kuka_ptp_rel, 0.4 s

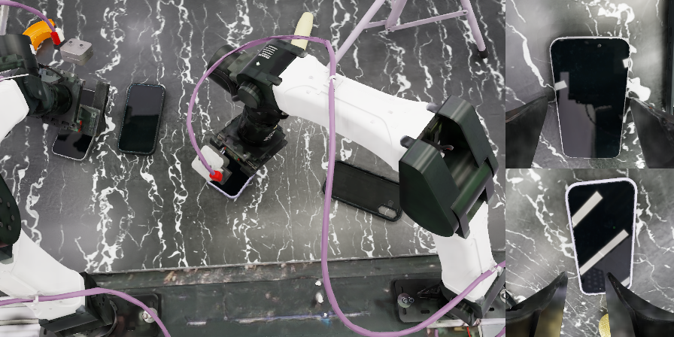R joints 47 124 103 -67 -22 -88, 268 27 64, -25 28 -93, 70 71 2, 39. L joints 13 106 64 -24 14 30, 380 365 17, 43 -16 -89, -34 -94 0, 89. Camera -5 35 798, 32 -1 -95, -5 -100 -1

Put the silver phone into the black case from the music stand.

R: PTP_REL {A1 -5.38, A2 -9.69, A3 -11.77, A4 4.05, A5 0.26, A6 6.08}
R: GRIP(39.1)
L: PTP_REL {A1 0.13, A2 0.02, A3 0.05, A4 -0.03, A5 0.21, A6 0.20}
L: GRIP(49.7)
